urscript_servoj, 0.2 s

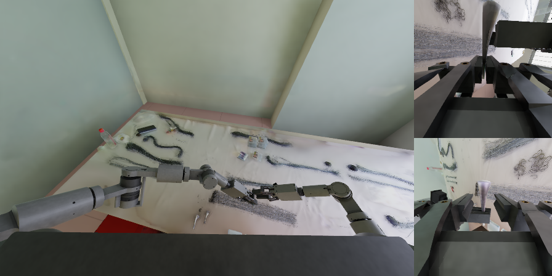R joints 79 -77 -70 -94 74 79 7, 390 -272 146, 18 75 -64, -15 -63 -77, 39. L joints 38 108 -12 -50 -78 30 -52, 354 -249 134, -17 -75 -64, -14 -63 77, 6. Torso joints 40. Base. Camera 108 -2 892, 69 1 -72, 1 -100 0
servoj([1.3798, -1.3474, -1.2220, -1.6438, 1.2868, 1.3802, 0.1163]) # right
rq_move(119) # right
servoj([0.6642, 1.8857, -0.2019, -0.8741, -1.3529, 0.5205, -0.9092]) # left
rq_move(236) # left
set_torso([0.040])
set_base([0.000, 0.000, 0.0000])

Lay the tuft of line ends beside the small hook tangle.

servoj([1.3640, -1.3258, -1.1983, -1.6672, 1.3139, 1.4005, 0.1230]) # right
rq_move(113) # right
servoj([0.6414, 1.8788, -0.1500, -0.8850, -1.4004, 0.4913, -0.9173]) # left
rq_move(255) # left
set_base([0.000, 0.000, -0.0001])
